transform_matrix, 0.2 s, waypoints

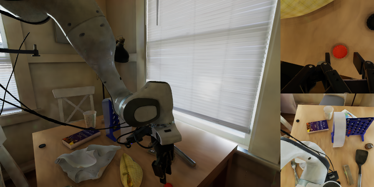R 550 -277 52, 2 -10 -99, 98 20 0, 45. Camera 181 -517 461, 69 69 -23, 70 -71 -1
matrix: -0.200 0.979 0.023 0.550 0.974 0.202 -0.104 -0.277 -0.106 0.002 -0.994 0.052; gripper: 0.045

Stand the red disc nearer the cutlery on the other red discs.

matrix: -0.048 0.999 0.002 0.553 0.993 0.048 -0.108 -0.279 -0.108 -0.003 -0.994 0.037
